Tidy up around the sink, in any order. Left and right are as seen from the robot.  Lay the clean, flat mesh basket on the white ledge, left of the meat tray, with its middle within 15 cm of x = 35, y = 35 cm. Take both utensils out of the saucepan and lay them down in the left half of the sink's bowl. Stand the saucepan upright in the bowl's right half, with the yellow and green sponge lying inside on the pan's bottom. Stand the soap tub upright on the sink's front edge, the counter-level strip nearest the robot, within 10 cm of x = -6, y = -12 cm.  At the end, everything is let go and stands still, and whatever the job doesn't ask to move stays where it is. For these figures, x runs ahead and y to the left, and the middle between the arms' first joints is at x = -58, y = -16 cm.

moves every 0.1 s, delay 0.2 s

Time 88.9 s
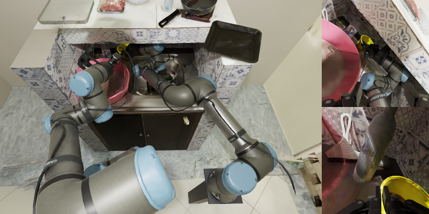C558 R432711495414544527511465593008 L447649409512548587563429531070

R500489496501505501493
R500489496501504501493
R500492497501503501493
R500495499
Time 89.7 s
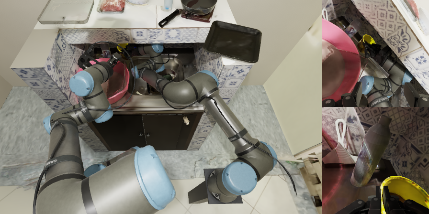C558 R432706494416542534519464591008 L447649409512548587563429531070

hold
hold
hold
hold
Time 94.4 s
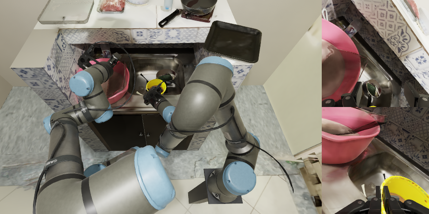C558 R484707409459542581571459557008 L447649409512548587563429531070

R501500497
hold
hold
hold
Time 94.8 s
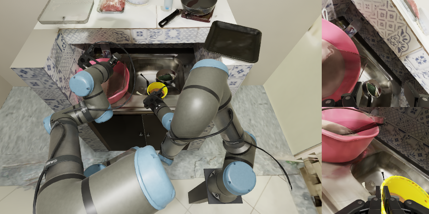C558 R485706404461540583573459554008 L447649409512548587563429531070

R500507500
R500513500
R499517500
R500513500
R500510500
R500505500
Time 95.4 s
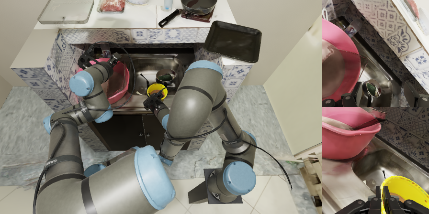C558 R485710404461540583573459554008 L447649409512548587563429531070

R500503500
R500501500500500499529
R500501500500500499529
R500501500500500499529
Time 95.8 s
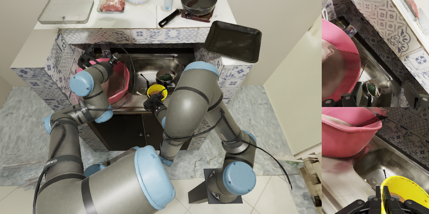C558 R485711404461540583573459554008 L447649409512548587563429531070

R499500500501500500517
hold
hold
hold
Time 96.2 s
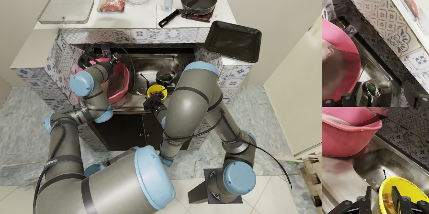C558 R485711404461540583573459554037 L447649409512548587563429531070

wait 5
R501494498
R502489496
R503484494
R503484494
R503483494
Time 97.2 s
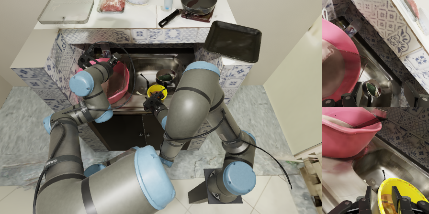C558 R486709403461540583573458554037 L447649409512548587563429531070

R502484494
R502484495
R501489496
R503489495
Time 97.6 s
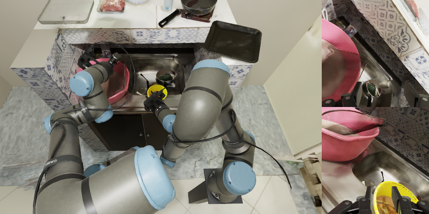C558 R487704401461540583573458554037 L447649409512548587563429531070

R503489493
R504485492
R504486492
R504486492
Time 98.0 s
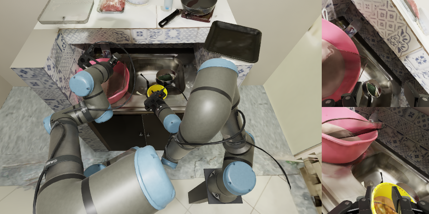C558 R488700399461540583573458554037 L447649409512548587563429531070

R504486491
R504485491
R503489494
R501495497
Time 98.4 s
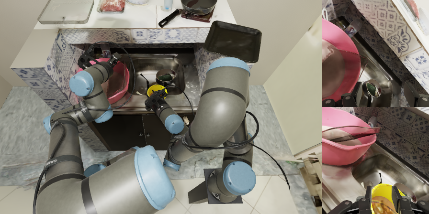C558 R489695396461540583573458554037 L447649409512548587563429531070

hold
hold
hold
hold
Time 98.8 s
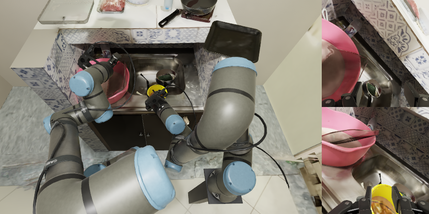C558 R489693395461540583573458554037 L447649409512548587563429531070

hold
hold
hold
hold
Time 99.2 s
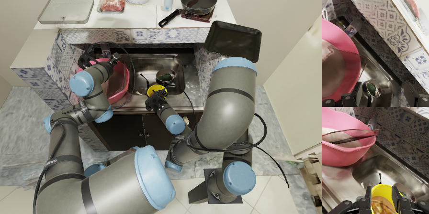C558 R490693394461540583573458554037 L447649409512548587563429531070

hold
hold
hold
hold
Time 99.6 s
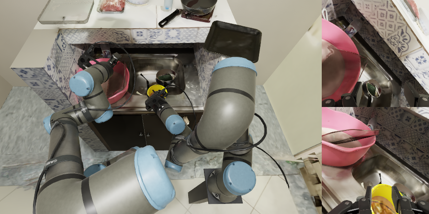C558 R490693394461540583573458554037 L447649409512548587563429531070

hold
hold
hold
hold
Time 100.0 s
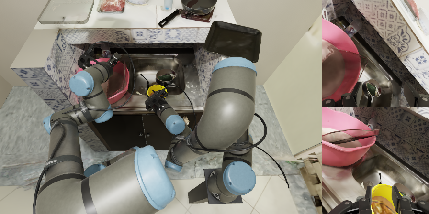C558 R490693394461540583573458554037 L447649409512548587563429531070

done
